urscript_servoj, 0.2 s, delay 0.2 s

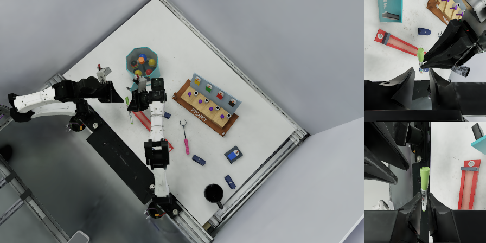R joints 48 128 113 -62 -59 -14, 191 118 160, -55 67 -50, 67 0 -74, 9. L joints -30 36 43 -48 -1 -69, 176 170 203, 67 -36 -65, 35 -62 70, 29. Camera 116 -321 1487, 15 16 -98, 72 -70 0
servoj([0.8345, 2.2346, 1.9764, -1.0765, -1.0234, -0.2421]) # right
rq_move(230) # right
servoj([-0.5242, 0.6274, 0.7481, -0.8316, -0.0156, -1.2101]) # left
rq_move(172) # left

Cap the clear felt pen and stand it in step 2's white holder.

servoj([0.7761, 2.1723, 1.8775, -0.9923, -1.0061, -0.2759]) # right
rq_move(255) # right
servoj([-0.5339, 0.6128, 0.7490, -0.8614, -0.0356, -1.2121]) # left
rq_move(170) # left
